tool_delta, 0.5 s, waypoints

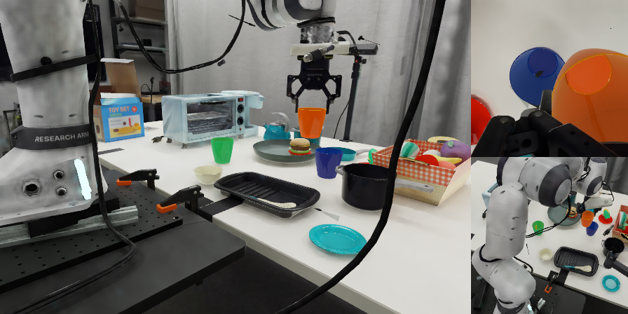R 213 105 818, 0 100 -2, -97 1 25, 78. Camera 296, 0 28 96, 100 0 0

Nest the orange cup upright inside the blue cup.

R479444525499498475460
